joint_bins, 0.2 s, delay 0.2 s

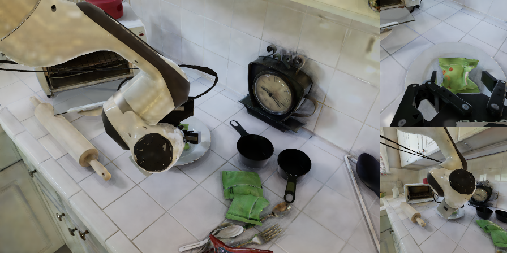R joints -8 24 -14 -124 99 135 42, 622 -127 42, 66 44 -61, 55 -83 1, 87. Camera 124 -555 659, 59 45 -67, 60 -80 0

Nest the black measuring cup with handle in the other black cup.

124 128 123 133 117 126 138 175
